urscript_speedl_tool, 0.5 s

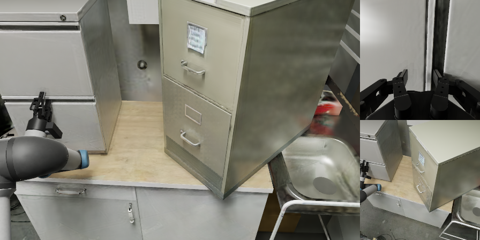R -539 629 958, -1 -41 91, 0 91 41, 49. Camera 976, 0 61 79, 100 0 0

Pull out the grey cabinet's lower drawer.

speedl(in_tool([0.001, -0.012, 0.008, 0.00, 0.00, 0.00]), a=5)
rq_move(106)
